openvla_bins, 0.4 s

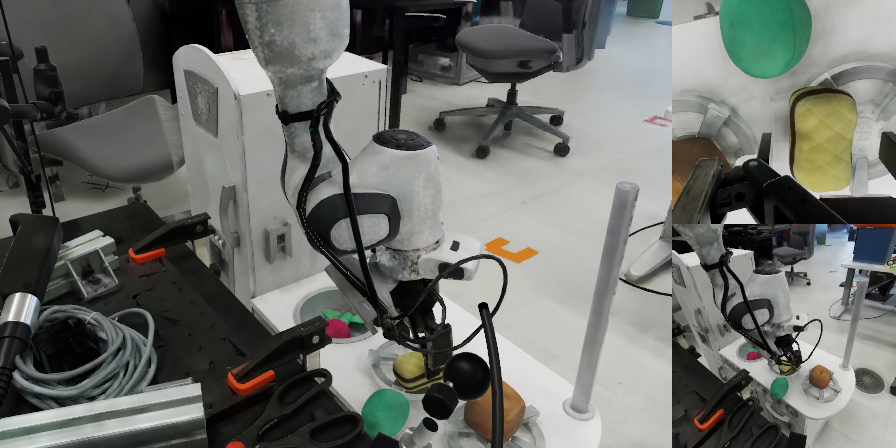R 118 193 877, 12 85 52, -41 -43 80, 78. Camera 663, 0 -87 -49

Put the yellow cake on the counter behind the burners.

129 132 130 128 128 128 228
